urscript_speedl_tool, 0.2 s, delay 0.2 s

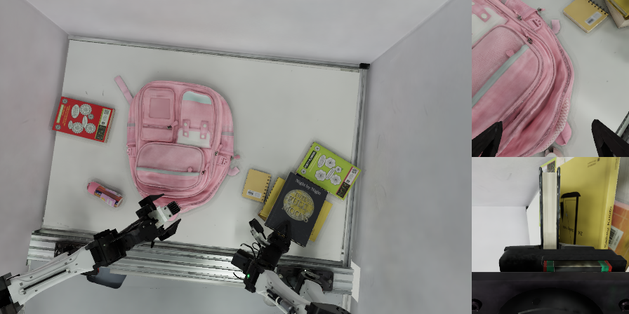R 160 1069 -184, 50 38 78, -16 92 -35, 14. L -227 1034 -125, 49 78 39, 54 8 -84, 96. Camera 1174, -1 100 4, 100 1 0

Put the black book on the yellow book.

speedl(in_tool([-0.005, 0.024, 0.004, -0.32, -0.03, 0.00]), a=5) # right
rq_move(157) # right
speedl(in_tool([0.000, 0.000, 0.000, 0.00, 0.00, 0.00]), a=5) # left
rq_move(0) # left
